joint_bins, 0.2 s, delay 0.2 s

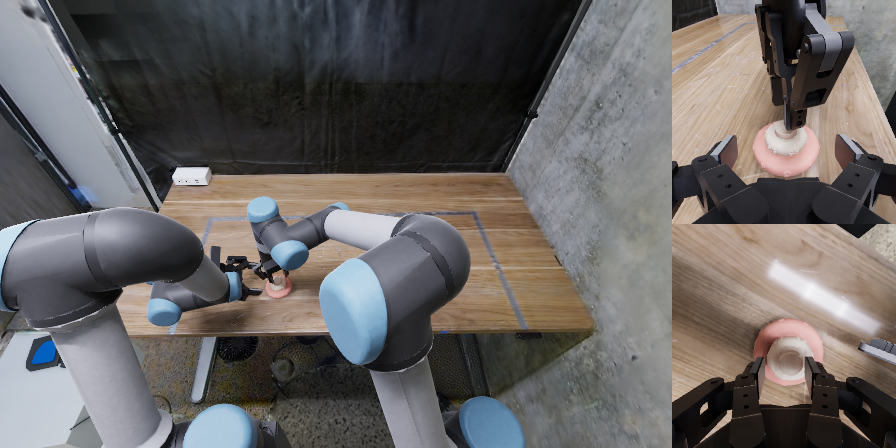R joints -147 -60 96 -125 -90 -176, 453 205 74, 0 -1 -100, -48 87 0, 37. L joints -166 -61 130 -152 -155 98, 445 263 69, 16 -89 -43, -98 -17 0, 85. Camera -121 44 930, 68 -2 -74, -3 -100 0

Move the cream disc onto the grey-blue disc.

128 128 128 128 128 128 111 128 128 128 128 128 128 255
